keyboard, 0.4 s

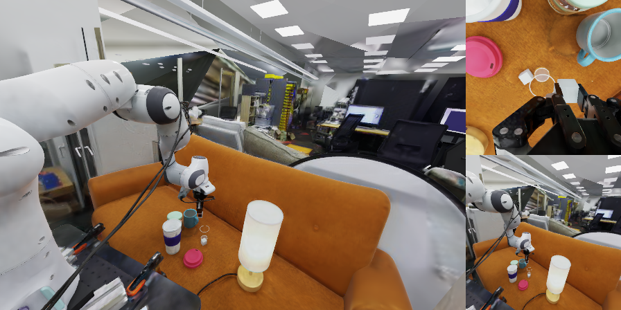R -137 651 786, 0 100 0, -9 0 100, 25. Camera 804, 3 34 94, 100 -8 0

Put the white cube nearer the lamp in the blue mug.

> a34 f2 w33 q2 x14
